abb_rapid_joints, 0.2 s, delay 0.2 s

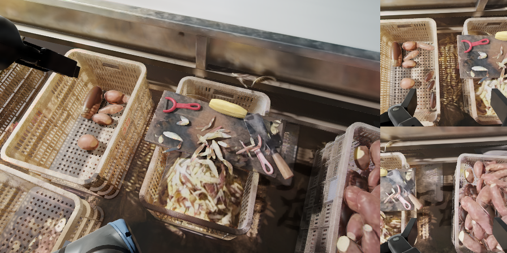R joints -73 -54 -111 -78 81 16, 371 -344 721, 49 -2 -87, -4 -100 0, 88. L joints -45 -54 -111 -85 71 41, 373 336 708, 47 0 -88, -2 -100 -1, 87. Camera 152 -1 1053, 44 15 -88, 30 -95 -1
T_ROB_R: MoveAbsJ [-73.3,-53.8,-110.9,-77.6,81.1,16.0], vmax, fine, tool0;
T_ROB_R: g_MoveTo 87.6;
T_ROB_L: MoveAbsJ [-45.5,-53.8,-110.6,-84.8,71.0,41.2], vmax, fine, tool0;
T_ROB_L: g_MoveTo 86.9;

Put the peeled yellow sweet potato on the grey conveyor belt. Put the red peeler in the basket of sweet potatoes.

T_ROB_R: MoveAbsJ [-73.0,-56.5,-113.9,-71.0,84.5,9.5], vmax, fine, tool0;
T_ROB_L: MoveAbsJ [-52.5,-58.5,-112.3,-79.5,73.7,43.2], vmax, fine, tool0;
T_ROB_L: g_MoveTo 80.6;
